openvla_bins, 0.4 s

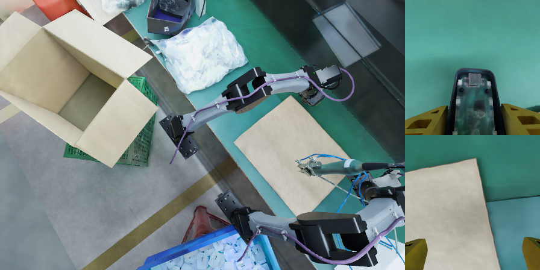R 585 171 733, 31 -14 94, 50 87 -3, 75. L 483 -169 861, 52 10 85, 52 75 -41, 38. Camera 857, 0 -20 -98

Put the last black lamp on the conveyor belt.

128 126 167 130 127 131 204 129 125 145 129 128 129 90
